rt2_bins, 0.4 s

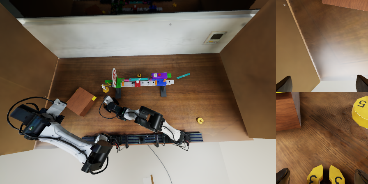R 291 273 31, 60 65 -47, 72 -69 -2, 63. L 140 496 292, 26 47 -84, -35 -77 -54, 62. Camera 40 22 909, 35 0 -94, -3 -100 -1

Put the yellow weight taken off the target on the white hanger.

0 128 128 128 128 128 128 79 128 128 128 128 128 128 82
